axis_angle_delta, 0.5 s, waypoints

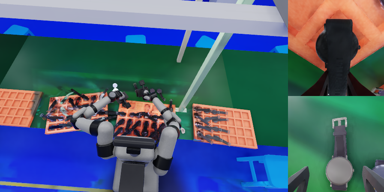R 572 44 61, 57 50 -66, 52 -83 -18, 65. L 447 181 62, 10 7 -99, -69 72 -1, 21. Camera -126 -37 1303, 46 2 -89, 9 -100 2

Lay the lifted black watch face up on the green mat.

right position: -1.6 -4.1 2.4; rotation: 0.84 0.54 0.01 34.6; gripper: 6.6
left position: 1.4 -4.8 8.0; rotation: -0.82 -0.54 -0.19 29.3; gripper: 0.5
